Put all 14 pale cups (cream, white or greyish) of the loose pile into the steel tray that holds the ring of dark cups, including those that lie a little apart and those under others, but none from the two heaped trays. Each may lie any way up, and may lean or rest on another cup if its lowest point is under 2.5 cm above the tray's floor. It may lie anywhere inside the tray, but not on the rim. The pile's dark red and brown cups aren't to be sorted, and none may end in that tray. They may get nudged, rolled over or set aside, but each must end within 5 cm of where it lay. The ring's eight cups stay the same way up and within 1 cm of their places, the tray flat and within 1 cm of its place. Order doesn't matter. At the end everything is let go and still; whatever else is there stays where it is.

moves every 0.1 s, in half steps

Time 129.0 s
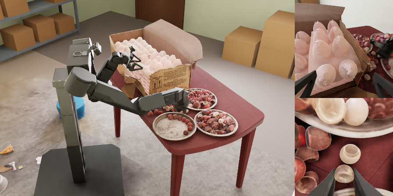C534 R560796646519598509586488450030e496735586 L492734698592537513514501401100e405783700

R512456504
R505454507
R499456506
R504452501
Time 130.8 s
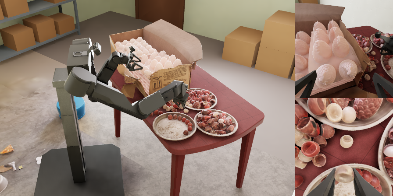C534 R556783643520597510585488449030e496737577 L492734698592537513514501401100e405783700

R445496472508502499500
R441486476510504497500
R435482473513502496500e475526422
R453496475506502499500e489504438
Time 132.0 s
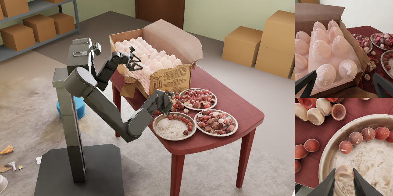C534 R531787628524595521579493440030e484748549 L492734698592537513514501401100e405783700

R484530488e503484476
R491520489
R500512500
R500516502
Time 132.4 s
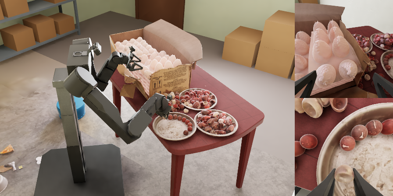C534 R529790627524595521579494439030e484746546 L492734698592537513514501401100e405783700

R498522500e508488499
R498524500e510486499
R501522492
R507514491
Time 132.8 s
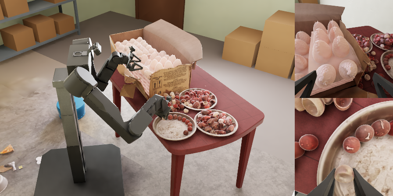C534 R528793628523595522580494440030e485745546 L492734698592537513514501401100e405783700

R503512492
R501510494
R501508494498502500514
R501508494498502500511
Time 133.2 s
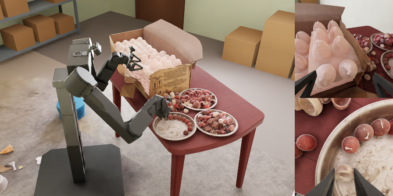C534 R529794628524595521580494440033e485745546 L492734698592537513514501401100e405783700

R501506496498500500507e504492499
R501504496e504492499
R501500496
R506494501
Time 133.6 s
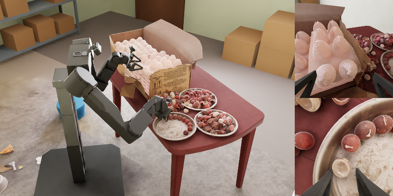C534 R528795627524595520580493440040e485744546 L492734698592537513514501401100e405783700

R504494503
R504496503
hold
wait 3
R507476505
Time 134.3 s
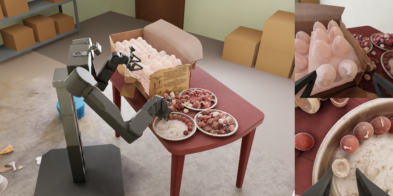C534 R529795627524595520580493440040e485744546 L492734698592537513514501401100e405783700

R517454510
R537438525505502497500
R549436539506504497500
R556460550508504497509e536466545
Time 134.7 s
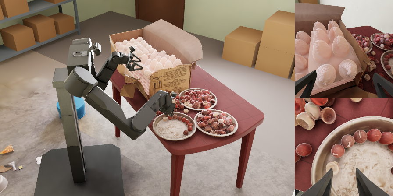C534 R537785629525595521578493437041e490738549 L492734698592537513514501401100e405783700

R558478563510504497509e535470555
R552496546504504499506
R546506547506504501500
R549506551508504501500
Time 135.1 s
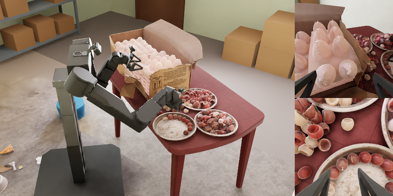C534 R548783637528593525575495434048e495734558 L492734698592537513514501401100e405783700

R551498552508506499500
R552500548506506499500
R548504543508506501500
R543508538506506501500
